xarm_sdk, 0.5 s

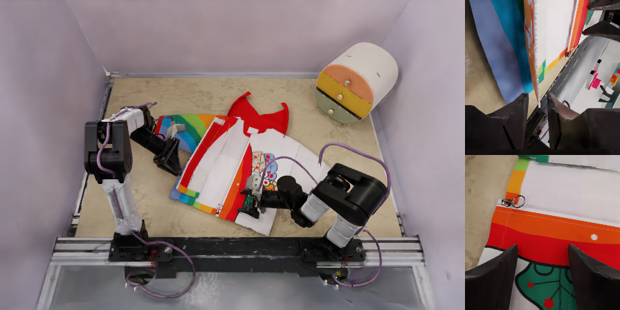R 161 -16 36, 17 93 -32, 98 -18 1, 56. L 256 202 70, -29 -74 -61, -23 -56 79, 23. Camera -148 16 971, 46 0 -89, 0 -100 0
right.set_servo_cartesian([161.0, -16.2, 36.3, 177.6, -71.4, 82.0])
right.set_gripper_position(538)
left.set_servo_cartesian([256.2, 201.8, 69.6, 127.5, -0.5, -21.9])
left.set_gripper_position(223)

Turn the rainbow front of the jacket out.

right.set_servo_cartesian([172.7, -1.8, 84.7, 199.8, -75.0, 51.8])
right.set_gripper_position(536)
left.set_servo_cartesian([260.4, 202.1, 113.8, 152.2, 0.7, -21.5])
left.set_gripper_position(227)
